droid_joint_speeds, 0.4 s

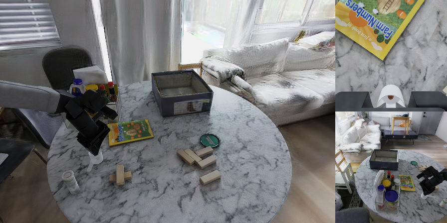R joints -2 111 77 -38 0 0, 384 -11 47, 31 0 -95, -3 -100 0, 17. Camera 148 -518 583, 67 47 -58, 58 -81 1

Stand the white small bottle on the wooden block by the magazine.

[-0.09, -0.87, -0.65, -0.17, 0.07, 0.18, 0.41]
